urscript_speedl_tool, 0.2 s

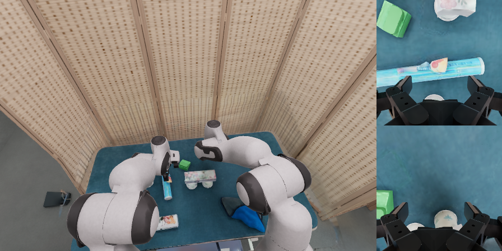R 108 1006 612, -1 100 0, 94 0 -35, 85. L -155 997 507, 1 100 0, 8 0 -100, 85. Camera 1141, -2 75 66, 100 3 0

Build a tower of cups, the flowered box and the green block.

speedl(in_tool([-0.037, -0.108, 0.018, 0.00, 0.00, 0.00]), a=5) # right
rq_move(0) # right
speedl(in_tool([-0.120, -0.013, 0.021, 0.00, 0.00, 0.00]), a=5) # left
rq_move(0) # left
